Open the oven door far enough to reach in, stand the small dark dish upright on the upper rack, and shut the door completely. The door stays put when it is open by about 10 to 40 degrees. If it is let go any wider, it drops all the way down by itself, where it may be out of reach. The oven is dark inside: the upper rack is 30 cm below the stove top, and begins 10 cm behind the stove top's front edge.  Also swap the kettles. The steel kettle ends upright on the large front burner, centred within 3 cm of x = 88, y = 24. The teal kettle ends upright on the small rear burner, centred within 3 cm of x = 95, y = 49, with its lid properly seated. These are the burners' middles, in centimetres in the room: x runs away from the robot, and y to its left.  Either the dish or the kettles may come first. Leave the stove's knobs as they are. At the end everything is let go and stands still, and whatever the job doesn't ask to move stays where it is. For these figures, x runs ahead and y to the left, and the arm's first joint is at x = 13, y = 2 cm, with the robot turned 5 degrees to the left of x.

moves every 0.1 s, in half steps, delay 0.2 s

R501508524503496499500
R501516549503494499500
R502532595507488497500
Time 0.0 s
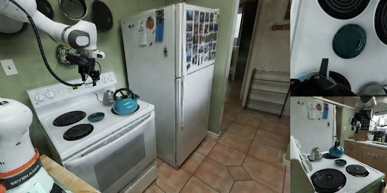C522 R407559464476596513417473548087e379462349

R503542632508482496500
R502554663509480494500
R503562680509478494500
R504564688510478492491
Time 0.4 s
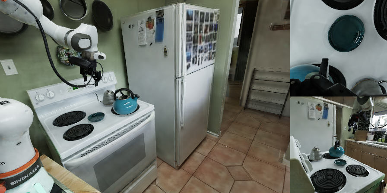C522 R406563474478596515414473543087e382463356

R508564690511478491491
R510564690512478486485
R510562690511478483491
R509562689513480480485
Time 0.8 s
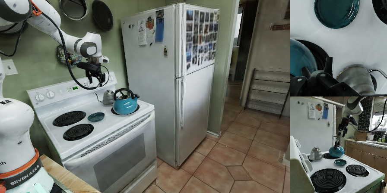C522 R405572498480596518409474533077e387469377

R506562689514480478491
R505564691515482474487
R505564691516484472494
R505562684516488472500
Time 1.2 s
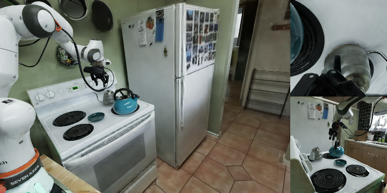C522 R405581522487596523404481522059e390480396

R506560675517490471500
R509548648515494474500
R510536622513496477500
R513520585510500485500
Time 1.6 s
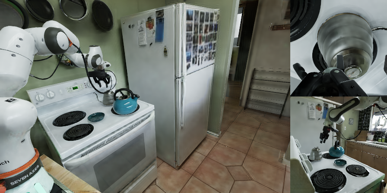C522 R404590545496596529401492513054e390496411

R514506555507502490500
R517496533504502493500
R516492520502502494500
R514494514502502494500
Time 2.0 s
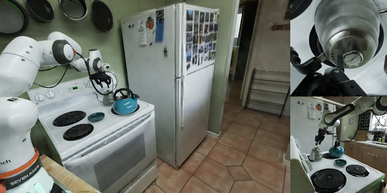C522 R403594555501594533401497511054e388506418

R512496511
R507502507
R502504504
hold
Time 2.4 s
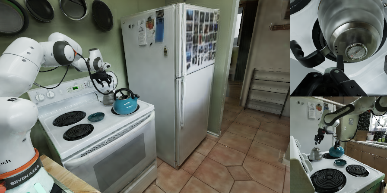C522 R405593557503594535401499511054e389508419

hold
hold
R502498497
hold
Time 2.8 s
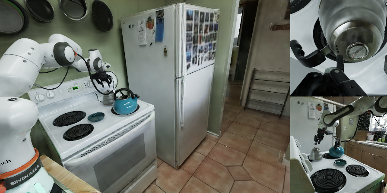C522 R405594558504594534401500511054e388509419

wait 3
R500522507
R501544517
R501562524
R501570532
R501562532
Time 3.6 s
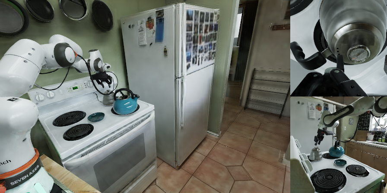C522 R405596558504594534401500512054e388511420

R501548532
R499526526
R498510521
R498506513
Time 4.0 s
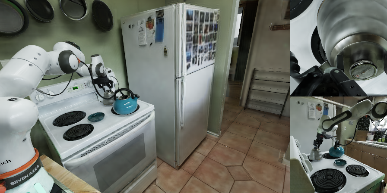C522 R405605560504594533401500512054e389518423

R499504509
R498504506502500501460
R499506504500500500460
R499506502500500500460
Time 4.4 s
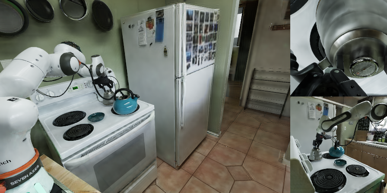C522 R405605562504594534401500511053e389521424

R501508498499500502460
R499510497499500502466
R499510497499500502466
R499510497499500502466
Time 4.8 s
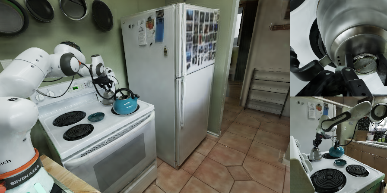C522 R405605563504594534401500511034e389521424

R499510497
R499510497
R499510497
R499510497
R499486497
R499460497
R499442497
R501424498
R500428500
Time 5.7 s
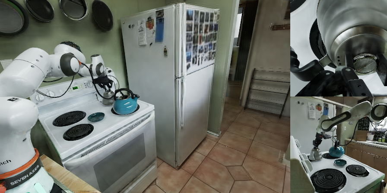C522 R405604562504594533401500511034e389521424

R500436500
R499448497
R501456496
R501460496
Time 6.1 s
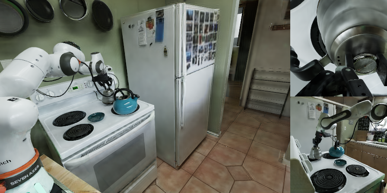C522 R405600563504594533401500511034e389521424

R501460496
R501464496
R500474493
R498488492
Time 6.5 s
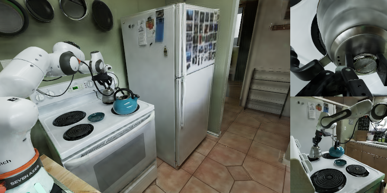C522 R405598563504594534401500511034e389520424

R497500491
R497508493
R497508498
R496504502
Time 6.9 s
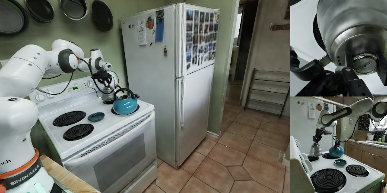C522 R406594562504594534401500512034e389517423

R497500505
R498496506
R498496506
R498498506
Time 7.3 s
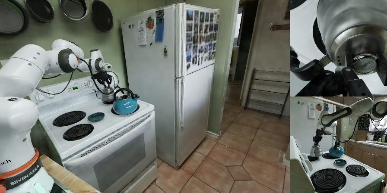C522 R405596562504594533401500512034e389517423

R498498506
R499500504
hold
hold
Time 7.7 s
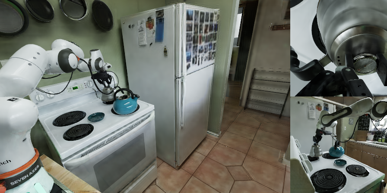C522 R405595562504594534401500512034e389517423

hold
R486500493500516500490
R470500484500532500490
R450496467499552497490
R440492450498566496490
R440486431497572493490
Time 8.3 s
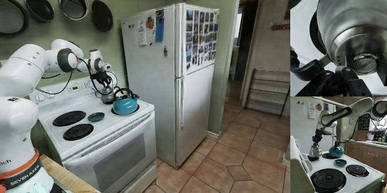C522 R403595562504594534402497520034e387515422

R448482420497576493490
R459484407498578492490
R466488403498580492490
R468500400497580493490
